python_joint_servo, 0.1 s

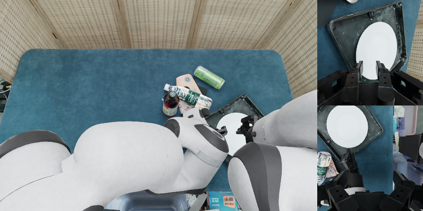R joints 1 -40 -1 -153 1 113 45, 335 -246 312, 0 2 -100, -100 0 0, 85. L joints -18 32 -37 -117 -98 180 -6, 420 -243 104, 18 -62 -76, 20 -74 65, 26. Camera 235 -14 867, 36 2 -93, 7 -100 1
right.servo_j([0.013, -0.691, -0.010, -2.668, 0.012, 1.977, 0.790])
right.gripper.move(0.085)
left.servo_j([-0.314, 0.558, -0.645, -2.047, -1.717, 3.141, -0.113])
left.gripper.move(0.026)

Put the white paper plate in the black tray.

left.servo_j([-0.250, 0.424, -0.686, -2.173, -1.551, 3.089, -0.318])
